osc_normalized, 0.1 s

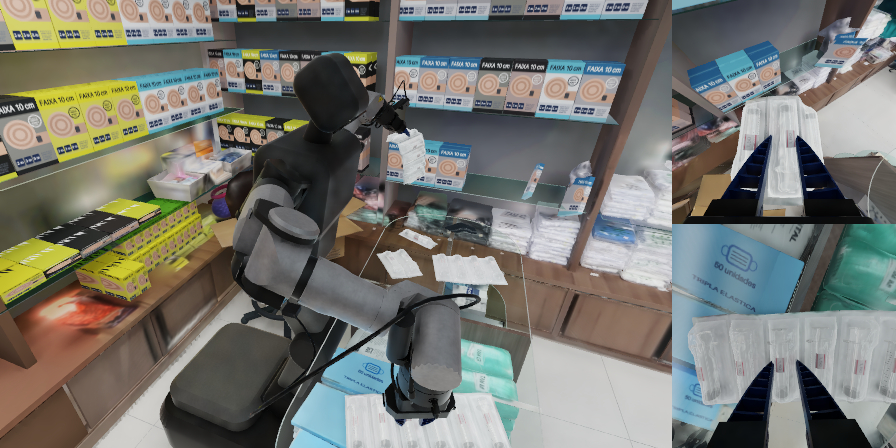R 368 -395 18, -7 20 -98, 94 35 1, 29. L 102 791 261, 47 62 -63, 81 -59 2, 31. Camera 378 -844 693, -31 82 -48, 94 35 0

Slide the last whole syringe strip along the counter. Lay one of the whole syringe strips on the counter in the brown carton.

[0.000, 0.000, 0.000, 0.000, 0.000, 0.000, 1.00, -0.295, 0.039, -0.143, -0.044, -0.011, 0.246, 1.00]
